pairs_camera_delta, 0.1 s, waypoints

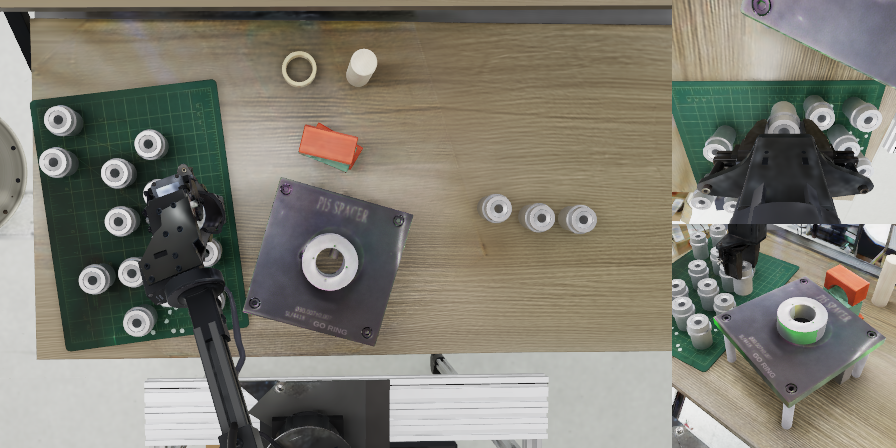R -149 -11 773, -4 -1 100, 13 99 1, 30. Camera 866, 5 5 -100

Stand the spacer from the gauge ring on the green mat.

position x=-8 y=-8 z=+21 rotation rx=+0.8 ry=-0.6 rz=-0.1 grip=-30
